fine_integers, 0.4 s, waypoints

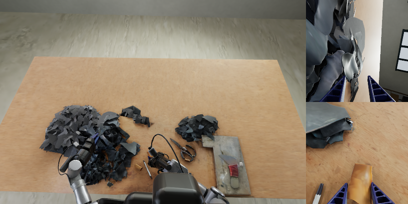R 353 82 27, 48 52 -71, 69 -72 -6, 34. L 447 461 130, 90 -16 -41, 40 -7 91, 33. Camera 64 44 1333, 49 3 -87, 5 -100 0
35310,8199,2699,-24519,-9443,-9751,3362,44733,46064,13024,16133,13537,8796,3322

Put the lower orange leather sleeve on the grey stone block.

35473,7779,6812,-24469,-9403,-9819,2636,42210,46500,16490,16176,13515,8826,3394
